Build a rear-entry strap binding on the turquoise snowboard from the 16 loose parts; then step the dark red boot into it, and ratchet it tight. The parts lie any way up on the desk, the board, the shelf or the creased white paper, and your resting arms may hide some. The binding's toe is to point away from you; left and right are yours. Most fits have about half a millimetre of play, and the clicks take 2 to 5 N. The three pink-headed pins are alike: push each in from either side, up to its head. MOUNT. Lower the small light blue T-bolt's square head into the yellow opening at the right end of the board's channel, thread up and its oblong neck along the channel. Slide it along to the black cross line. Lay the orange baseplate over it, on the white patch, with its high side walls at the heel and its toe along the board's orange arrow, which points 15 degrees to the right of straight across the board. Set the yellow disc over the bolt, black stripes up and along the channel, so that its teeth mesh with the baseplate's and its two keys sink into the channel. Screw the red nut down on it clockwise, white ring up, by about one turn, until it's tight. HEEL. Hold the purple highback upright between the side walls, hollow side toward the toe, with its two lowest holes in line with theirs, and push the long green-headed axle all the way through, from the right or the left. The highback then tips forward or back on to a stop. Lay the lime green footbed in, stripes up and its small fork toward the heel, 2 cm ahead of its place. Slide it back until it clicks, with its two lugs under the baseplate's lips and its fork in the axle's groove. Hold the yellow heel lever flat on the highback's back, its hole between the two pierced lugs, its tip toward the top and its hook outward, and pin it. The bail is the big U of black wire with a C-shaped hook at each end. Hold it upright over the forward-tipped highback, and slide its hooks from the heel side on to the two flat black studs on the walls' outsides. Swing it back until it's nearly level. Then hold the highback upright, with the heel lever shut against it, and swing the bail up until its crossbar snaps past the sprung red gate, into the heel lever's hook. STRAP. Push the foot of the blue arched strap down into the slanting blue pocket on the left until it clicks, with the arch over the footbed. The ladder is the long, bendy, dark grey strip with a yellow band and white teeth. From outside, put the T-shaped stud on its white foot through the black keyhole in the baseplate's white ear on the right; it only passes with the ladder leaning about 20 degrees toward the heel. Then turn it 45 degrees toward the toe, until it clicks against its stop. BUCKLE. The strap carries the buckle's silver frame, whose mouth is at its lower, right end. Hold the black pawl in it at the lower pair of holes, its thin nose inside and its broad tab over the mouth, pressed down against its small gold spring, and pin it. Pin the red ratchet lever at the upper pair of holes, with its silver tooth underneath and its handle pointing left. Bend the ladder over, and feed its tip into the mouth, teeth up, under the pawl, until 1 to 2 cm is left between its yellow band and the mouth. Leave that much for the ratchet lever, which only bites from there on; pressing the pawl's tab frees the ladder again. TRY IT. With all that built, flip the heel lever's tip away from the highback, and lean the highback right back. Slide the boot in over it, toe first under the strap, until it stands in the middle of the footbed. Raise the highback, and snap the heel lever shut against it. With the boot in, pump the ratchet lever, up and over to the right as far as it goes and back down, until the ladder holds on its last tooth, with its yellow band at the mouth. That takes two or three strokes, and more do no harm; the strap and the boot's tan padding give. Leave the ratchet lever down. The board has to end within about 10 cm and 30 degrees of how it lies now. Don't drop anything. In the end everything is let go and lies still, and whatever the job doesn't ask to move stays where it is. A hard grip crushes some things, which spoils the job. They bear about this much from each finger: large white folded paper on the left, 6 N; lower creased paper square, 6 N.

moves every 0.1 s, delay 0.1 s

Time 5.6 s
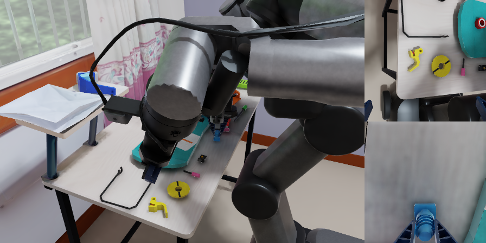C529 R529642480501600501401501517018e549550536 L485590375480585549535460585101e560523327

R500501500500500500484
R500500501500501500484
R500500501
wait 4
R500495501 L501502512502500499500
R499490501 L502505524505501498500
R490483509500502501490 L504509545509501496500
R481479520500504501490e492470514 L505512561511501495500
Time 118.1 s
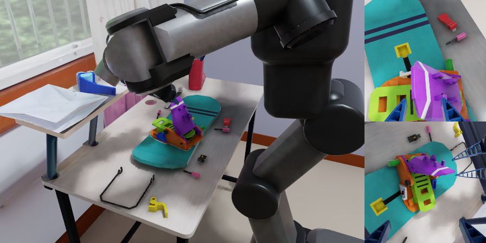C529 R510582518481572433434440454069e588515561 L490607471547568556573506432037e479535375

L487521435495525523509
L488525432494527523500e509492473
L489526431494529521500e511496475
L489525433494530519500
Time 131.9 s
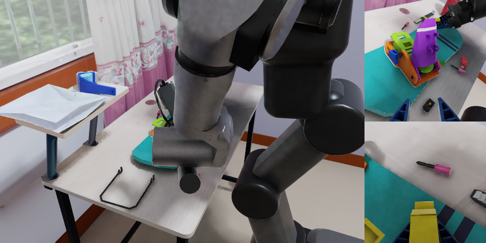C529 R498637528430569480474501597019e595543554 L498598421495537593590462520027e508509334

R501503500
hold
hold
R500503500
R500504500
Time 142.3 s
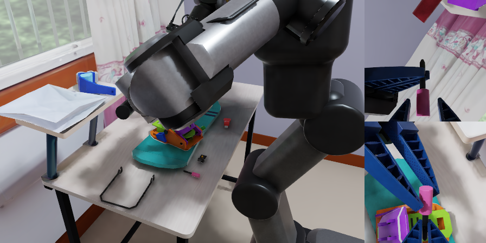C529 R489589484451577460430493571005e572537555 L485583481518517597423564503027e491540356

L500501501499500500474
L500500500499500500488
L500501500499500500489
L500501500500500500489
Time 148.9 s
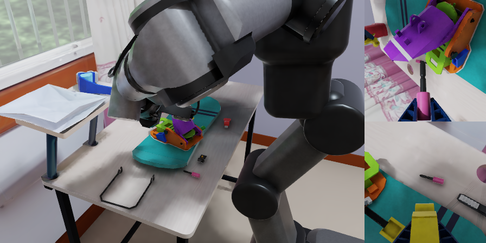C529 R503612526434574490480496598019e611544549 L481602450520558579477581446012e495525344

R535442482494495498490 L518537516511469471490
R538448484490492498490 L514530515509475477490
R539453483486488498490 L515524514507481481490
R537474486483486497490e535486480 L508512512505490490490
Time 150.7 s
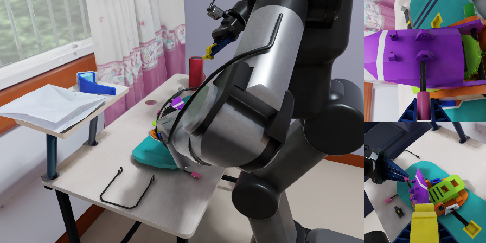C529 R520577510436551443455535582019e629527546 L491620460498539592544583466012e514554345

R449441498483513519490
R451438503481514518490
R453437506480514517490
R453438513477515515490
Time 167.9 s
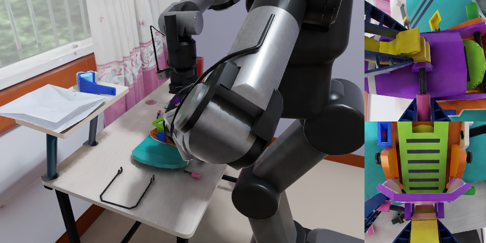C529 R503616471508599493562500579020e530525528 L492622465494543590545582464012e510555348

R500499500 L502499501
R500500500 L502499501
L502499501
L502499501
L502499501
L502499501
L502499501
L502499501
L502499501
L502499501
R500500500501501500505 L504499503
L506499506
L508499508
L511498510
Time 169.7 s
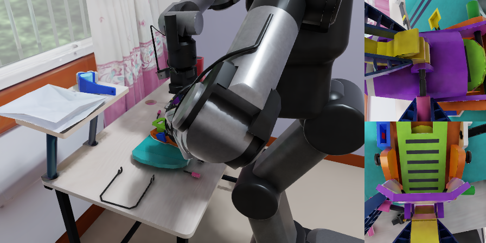C529 R503616471508600494562500578020e530525527 L492623466493543590544582464012e510555348

hold
R499499500500500500508 L502499501
R499498501499501500500 L503498500
R500500500 L503498500
R501501499 L503499501
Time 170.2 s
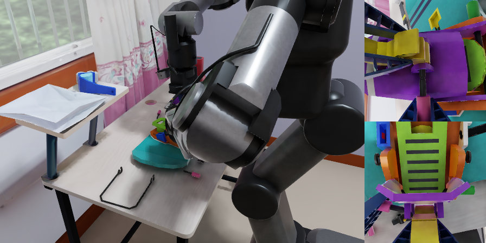C529 R503616471508600494563500578020e530525527 L492622465493543590544582464012e510555348

R500502500 L502499501
R499503501 L502499501
R498501501 L503499501
R498500502 L503499501
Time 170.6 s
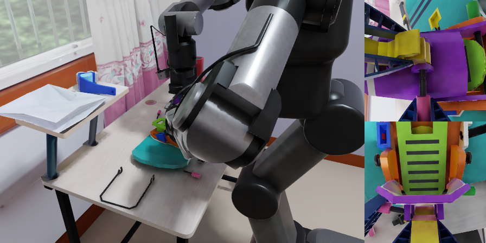C529 R503616471508600494563500578020e530525528 L492622465493543590544582464012e510555348

R499498500 L502499501
R500497499 L502499501
R500499500 L503499501
R500500500 L503499501
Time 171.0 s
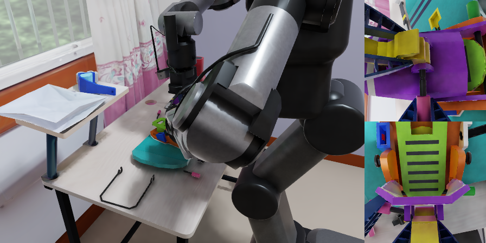C529 R503616472508599494563500578020e530525528 L492622465493543590544582464012e510555348

L502499501
L502499501
L503499501
L503499501
L502499501
L502499501
L503499501
L503499501
R500500500500500500505 L505499503
L507499506
L509499509
L511498511
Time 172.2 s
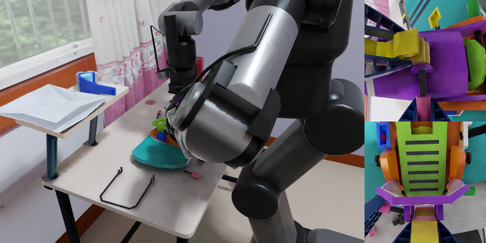C529 R503616472508599493563500578020e530525528 L492623466492544589544582464012e510555348

L500500500500500500490
L500500500
hold
hold
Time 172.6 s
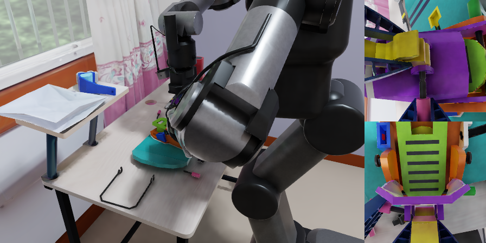C529 R503616472508599493563500578020e530525528 L492623466491544589544582463012e509555349

hold
R500500500500500500508 L502499500
L503498499
R501502500 L503498499
R501503500 L503499500
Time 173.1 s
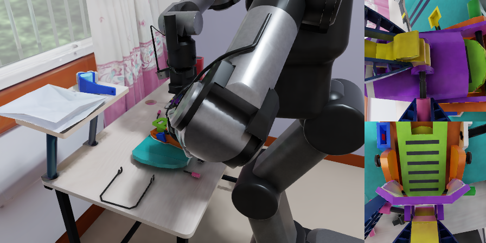C529 R503616472508599493563500578020e530525528 L492623466491544589544582464012e509555349

R499503501 L502499500
R498502502 L502499500
R498500501 L502499501
R499499501 L502499501
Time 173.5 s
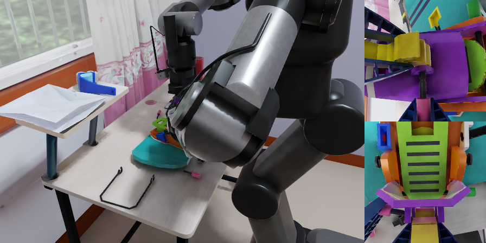C529 R502616472508599493563501578020e530526528 L492623466491544589544582464012e509555348

R501499500 L502499500
R502499499 L502499500
R501500499 L502499501
R500501500 L502499501
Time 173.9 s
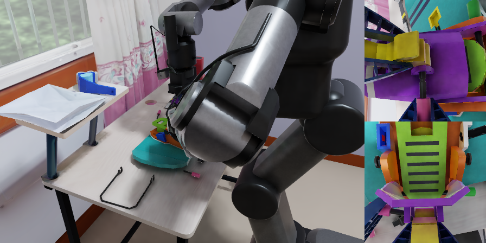C529 R503616472507600493563500577020e530526528 L492622466491544589544582463012e509555348

L502499500
L502499500
L502500501
L502500501
L502499501
L502499501
L502500501
L502500501
R500500500501499501505 L504500503
L506500506
L508499508
L511499510
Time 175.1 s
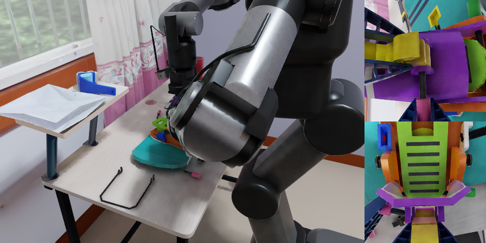C529 R502616472507600494563500578020e530525528 L492623466490545589543582463012e509555349

L511498510
L500500500500500500490
L500500500
hold
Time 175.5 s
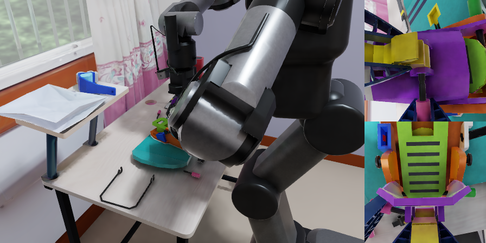C529 R502616472507600494563500578020e530525528 L492623467489546588543582463012e508555349

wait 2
R501500500500500500508 L502499500
L503497500
R500501500 L503498500
R499502501 L503499500
R498501502 L503499501
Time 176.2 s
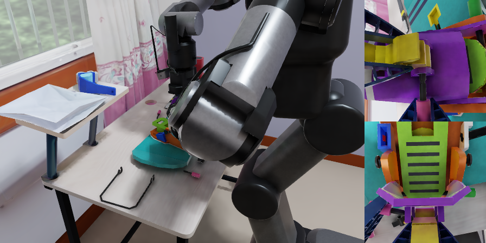C529 R502616472507600494562500578020e530525528 L492623467489546588543582463012e508555349

R498499502 L503499501
R499498501 L502499501
R500497500 L502499501
R501498500 L503499501
R502500499 L503499501
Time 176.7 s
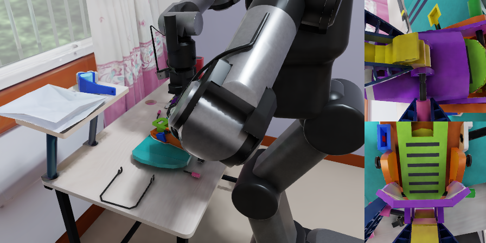C529 R502616472507600494562500578020e530525528 L492623467489546588543582463012e508555349

R501500499 L502499501
R499500500 L502499501
L503499501
L503499501
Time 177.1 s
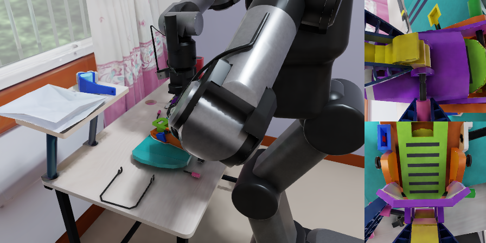C529 R502616472507600494562500578020e530525528 L492623467489546588543582463012e508555349

L502499501
L502499501
L503499501
L503499501
L502499501
L502499501
R500500500500500501505 L504499503
L506499505
L508499507
L510499510
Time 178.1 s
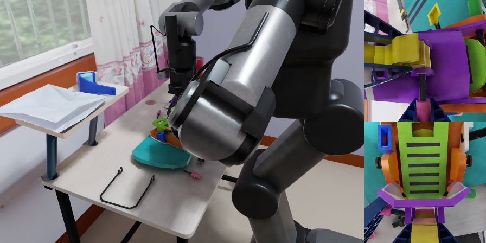C529 R502616472506600494562501578020e530525528 L492623467488546588543582463011e508555349

R500500500500500500508 L512498512
L500500500500500500490
L500500500
hold
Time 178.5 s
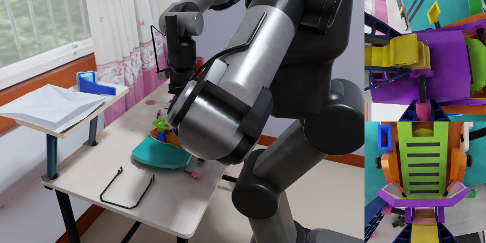C529 R502616472506600494562501578020e530525528 L492623467487547587542582462012e507555350

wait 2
R500501500 L502499501
R501502500 L504497500
R499502501 L503498500
R498502502 L503498500
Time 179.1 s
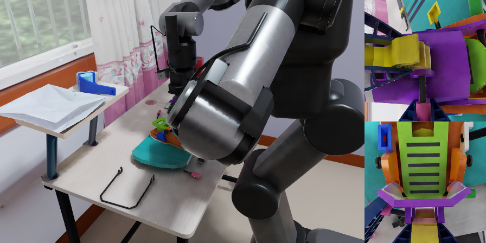C529 R502616472506600494562501578020e530525528 L492623467487547587543582462012e507555350

R498500502 L503499501
R499498501 L502499501
R500498500 L502499501
R502498499 L502499501
R502500499 L502499501
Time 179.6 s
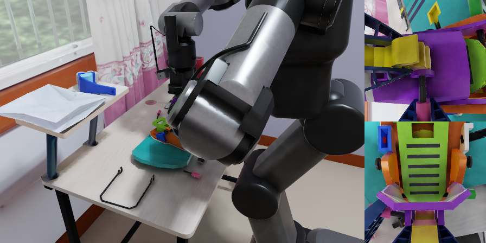C529 R502616472506600494563501578020e530525528 L492623467487547587543582462012e507555350

R501502499 L502499501
R501501500 L502499501
R500500500 L502499501
L502499501
L502499501
L502499501
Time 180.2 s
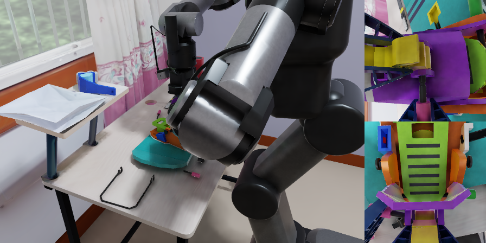C529 R502617472506600494562501578020e530525528 L492623467487547587543582462012e507555350

L502499501
L502499501
L502499501
L502499501
L502499501
R500500500500500499505 L505499504
L507499506
L509499509
L511499512
L512498511
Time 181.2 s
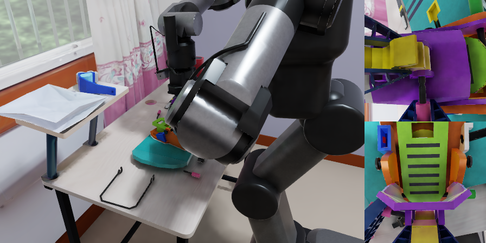C529 R502616472507600494562500578020e530526528 L492623467486547587542582462011e507555350

L500500500500500500490
L500500500
L501497497
L501497496
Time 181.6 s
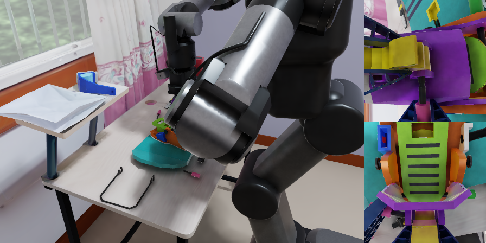C529 R502616472507600494562500578020e530526528 L492623467485548587542582462011e507555350

L500498497
hold
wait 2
R500501501500500501508 L500499499
R500503501 L501499500
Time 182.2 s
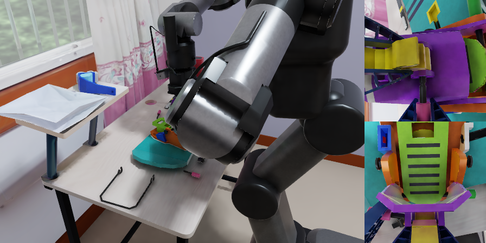C529 R502617472507600494562500578020e530526528 L493622467486548587542582462012e507554349

R499501502
R498500502
R499499501
R500498501
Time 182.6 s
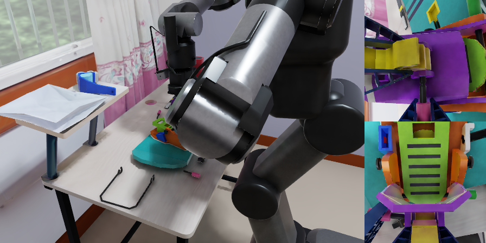C529 R502617472507600494562501578020e530526528 L493622466485548587542582462011e507554349

R501499500
R502500499
R500502500
R499503501
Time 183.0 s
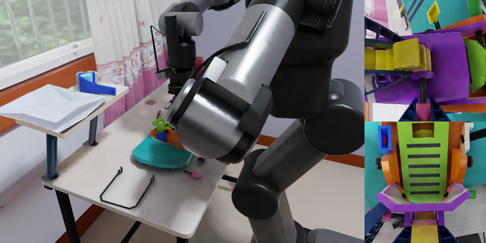C529 R502617472506600494563501578020e530526528 L493622467485548587542582462011e507554349

R500501501
R500500501
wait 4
L500500500500500500515
L500500500500500500515
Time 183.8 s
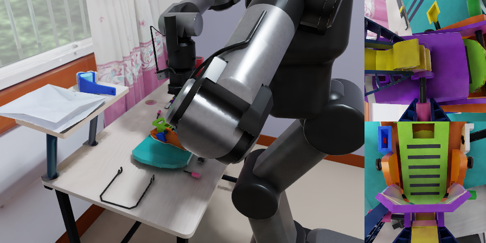C529 R502617472506600494562501578020e530526528 L493622467485548587542582462011e507554349

L500500499500500500511
hold
L499501499
hold
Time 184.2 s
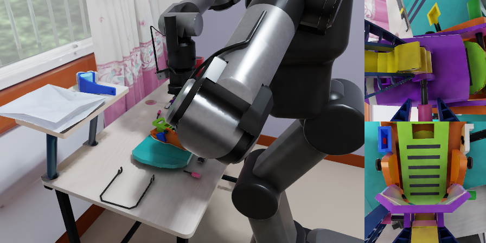C529 R502617472506600494562501578020e530526528 L493622467486547587542582462025e507554349

hold
L499499495504504497500
L500498492508509493500
L497500491509512491500
L497499494510515491500
L496499496510517492500
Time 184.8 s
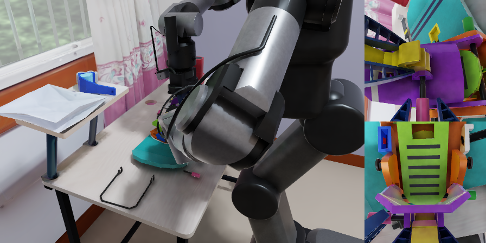C529 R502617472506600494562501578020e530526528 L495621464506537593545582464025e510556349

L496499499510518493500
L496499501510516494500
L496499501509514494500
L497500501504507496500
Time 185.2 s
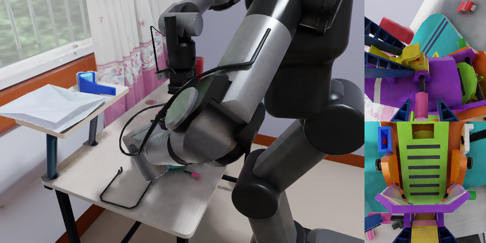C529 R502617472506600494562501578020e530526528 L495620463533521592545582465025e506562358

L498500502
hold
hold
hold
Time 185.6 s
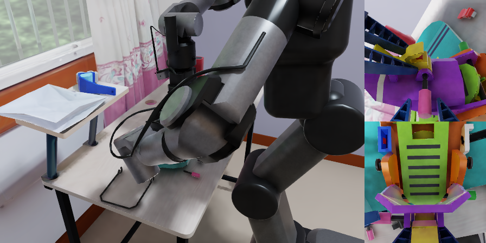C529 R502617472506600494562501578020e530526528 L494620464537519591545582465025e504563363

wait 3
L501500500
L502500500
L501501500499500500476
L500501500499500500476
L500500500500500501489
